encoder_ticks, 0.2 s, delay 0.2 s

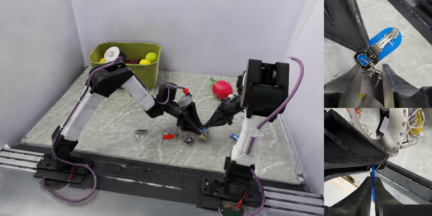R joints -6 89 53 -56 -43 13, 218 -208 102, 4 67 -74, -31 -69 -65, 4. L joints -50 133 72 49 67 15, 212 -181 78, -46 -88 -7, -88 47 -8, 23. Camera -452 -143 705, 77 14 -62, 17 -98 0
1976,3061,2649,1411,1561,2194,4,1482,3558,2867,2605,2814,2221,23

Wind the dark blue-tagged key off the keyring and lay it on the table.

1974,3086,2667,1376,1562,2163,0,1489,3579,2905,2589,2820,2024,12
